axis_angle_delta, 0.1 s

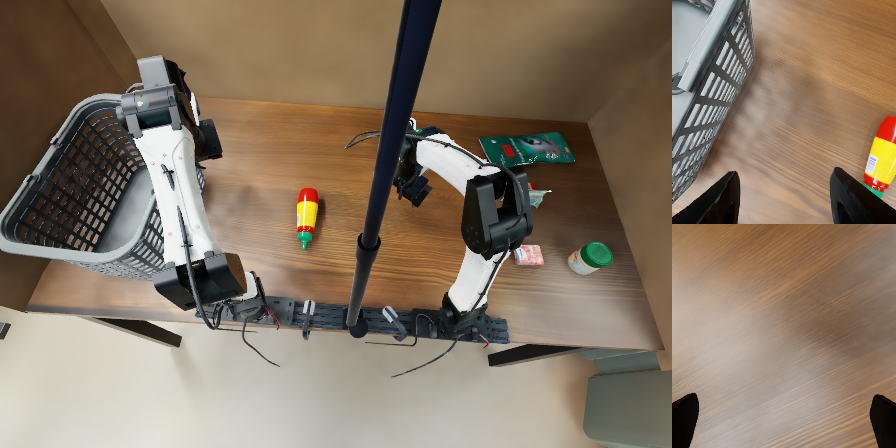R 340 -112 98, 13 -3 -99, -54 -84 -5, 95. L 245 352 327, 42 18 -89, 40 -92 0, 46. Camera -188 46 881, 47 2 -88, 8 -100 2

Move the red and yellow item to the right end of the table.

right position: -0.2 3.9 0.7; rotation: 0.07 -0.08 0.99 6.8; gripper: 9.5
left position: 0.0 0.0 0.0; rotation: -0.01 -1.00 0.03 0.1; gripper: 4.6
